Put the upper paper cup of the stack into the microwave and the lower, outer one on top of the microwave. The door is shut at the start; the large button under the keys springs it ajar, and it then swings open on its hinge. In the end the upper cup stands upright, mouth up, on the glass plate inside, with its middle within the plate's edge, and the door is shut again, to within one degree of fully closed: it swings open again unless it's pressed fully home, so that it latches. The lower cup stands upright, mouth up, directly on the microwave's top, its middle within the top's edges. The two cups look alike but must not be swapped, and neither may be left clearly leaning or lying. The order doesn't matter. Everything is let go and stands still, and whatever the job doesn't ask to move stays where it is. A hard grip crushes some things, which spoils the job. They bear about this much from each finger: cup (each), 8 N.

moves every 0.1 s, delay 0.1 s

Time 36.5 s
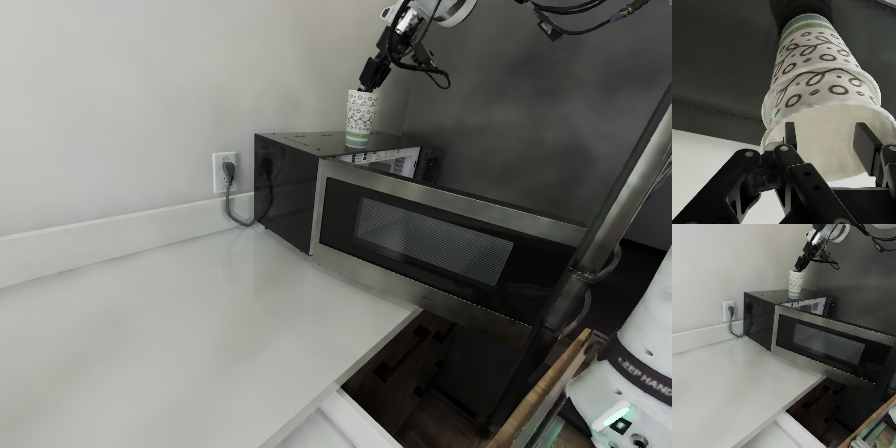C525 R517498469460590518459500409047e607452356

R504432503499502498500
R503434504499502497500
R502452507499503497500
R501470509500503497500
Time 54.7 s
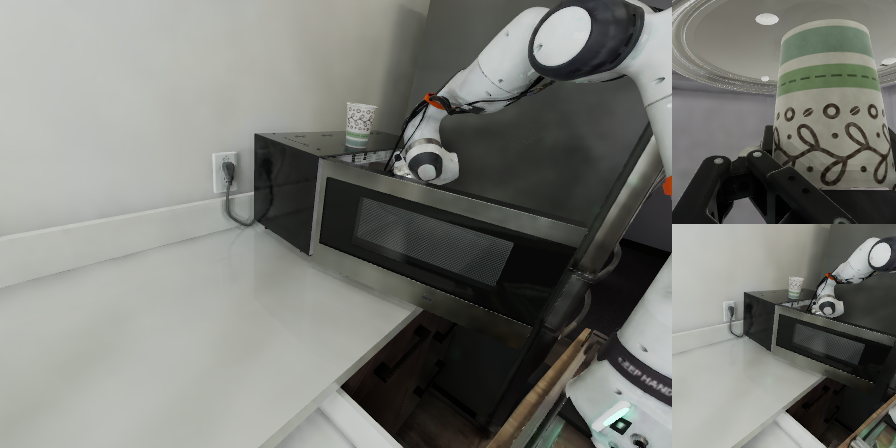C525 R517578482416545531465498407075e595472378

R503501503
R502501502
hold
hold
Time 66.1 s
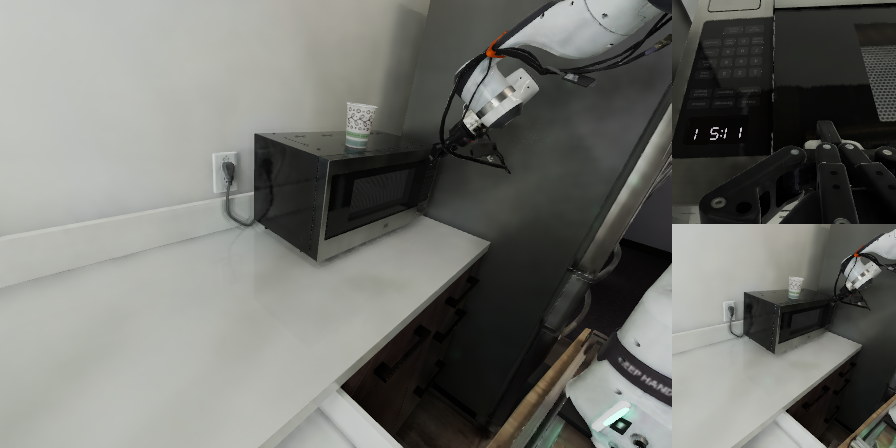C525 R583548497458578546426500433000e617451361

R487495515
R488495514
R490495512
R492495510
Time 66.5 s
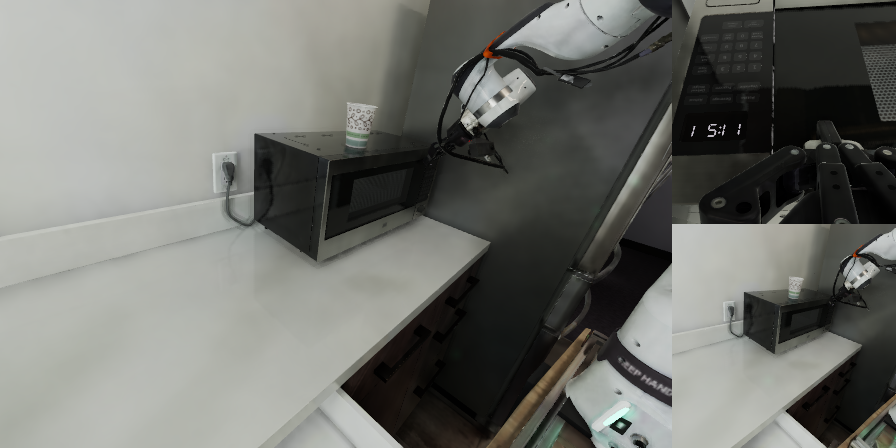C525 R582548498458578547426500433000e617452362

R492495510
R492495510
R492495510
R492495510
R492495510
R492495510
R492495510
R492495510
R492495510
R502496499
R513497487
R524498474502501501540
R535500460502500501540
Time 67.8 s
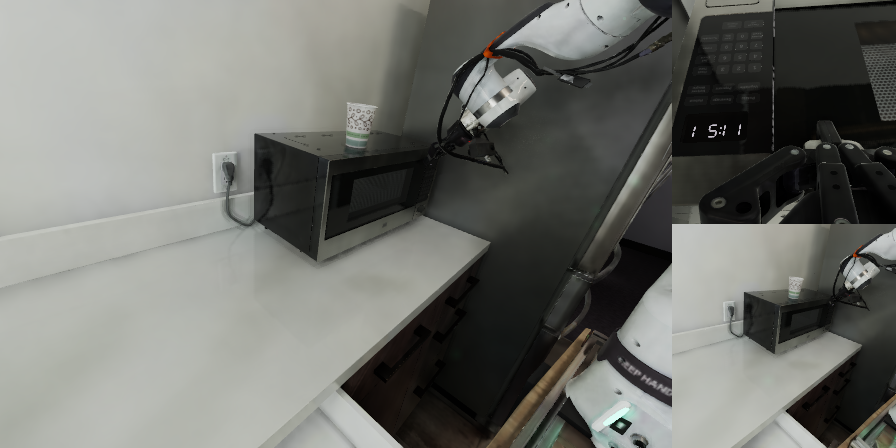C525 R583548498457577547425499434003e618451361

R545501447502500500540
R549500437502500500540
R537497446502500500540
R524496458502499500540
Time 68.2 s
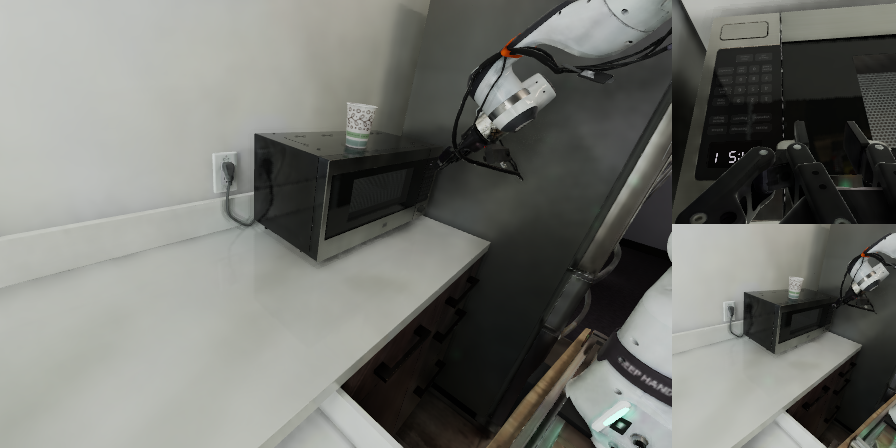C525 R594550488457577547425498434042e622449356

R512496471502499500540
R507497479502499499535
R506499483502500499526
R506500485502500499516
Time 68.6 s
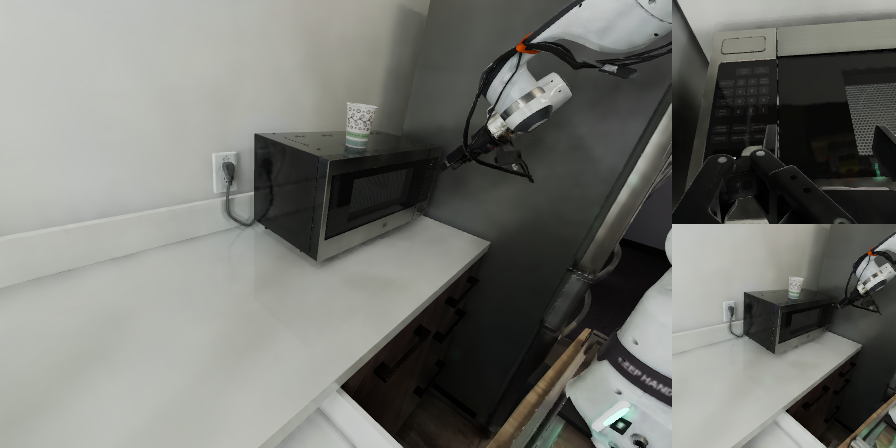C525 R596549484457577547425499434085e625446351

R505499486502500500506
R504499489
R502499493
R501499498
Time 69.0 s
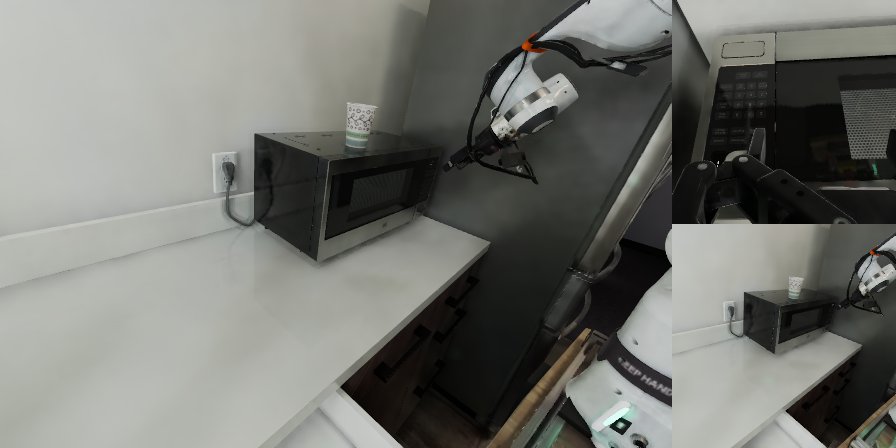C525 R597548480457576548425500434088e625446349

hold
R500501503
R500502503
R500502503
R500502503
R501502503
R501502503
R501502503
R501502503
R500501503
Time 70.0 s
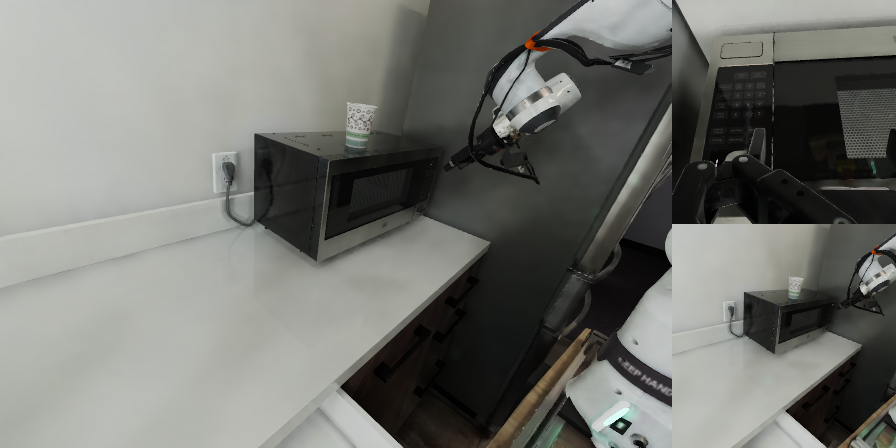C525 R597548480457576548425500434088e626445348

R500500503
R499499504
R499499503
R499499503
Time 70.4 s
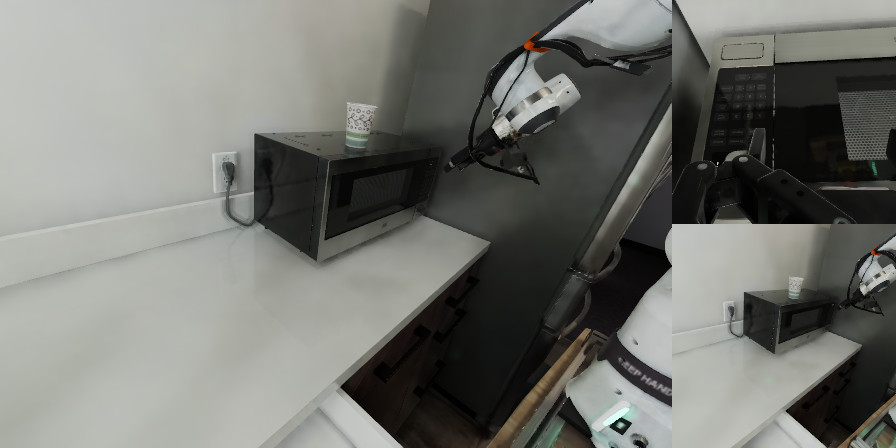C525 R597548480457576548425500434088e626445348

R500500501
hold
hold
hold
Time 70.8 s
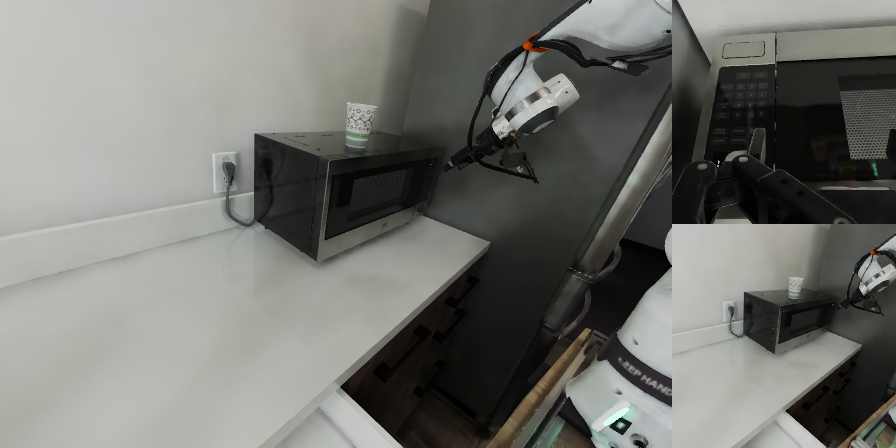C525 R597549481457576549425500434088e626446348

hold
hold
hold
hold
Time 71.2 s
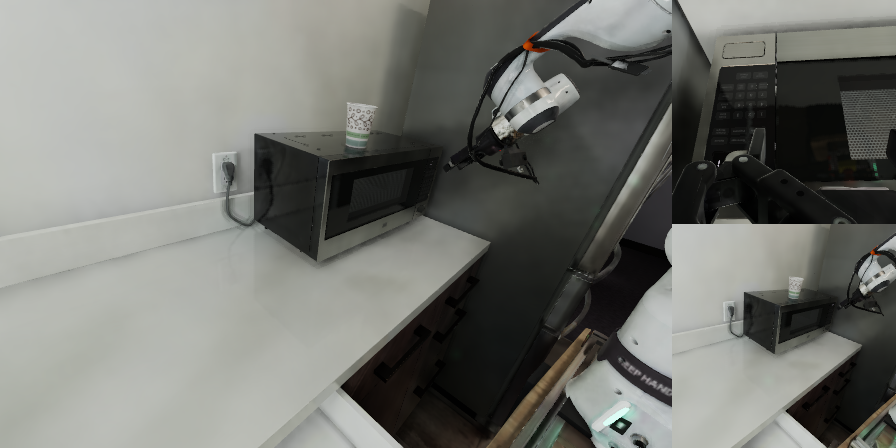C525 R597549481457576549425500434088e626446348

hold
hold
hold
hold
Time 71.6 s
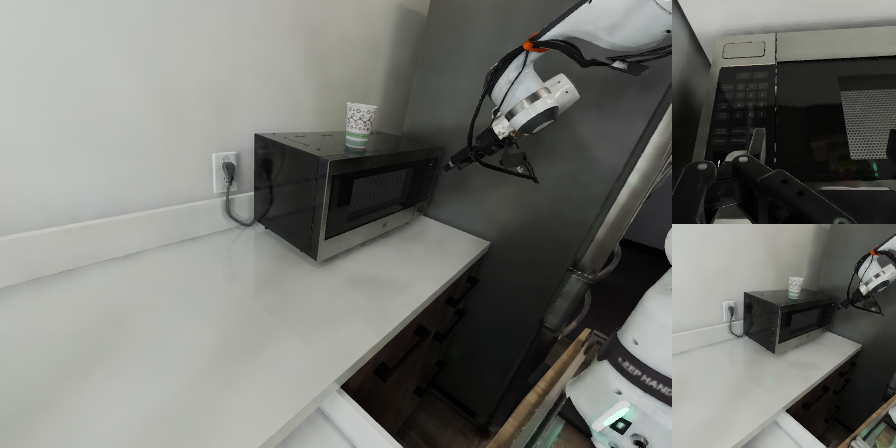C525 R597549481457576549425500434088e626446348

hold
hold
hold
hold
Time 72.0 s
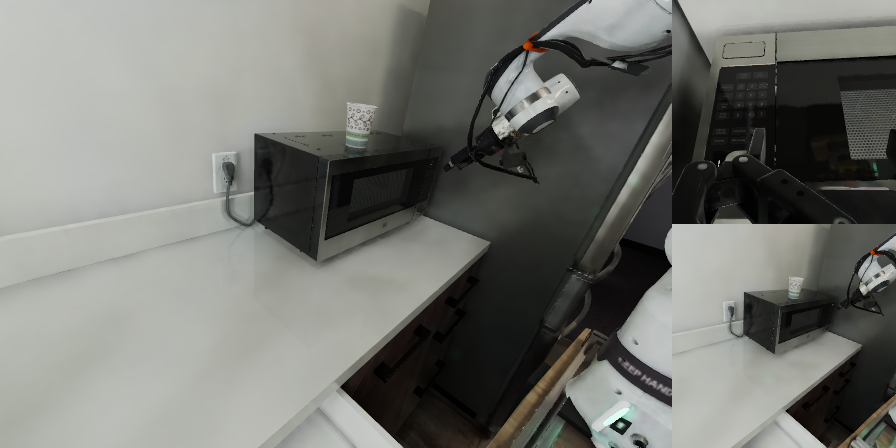C525 R597549481457576549425500434088e626446348

done
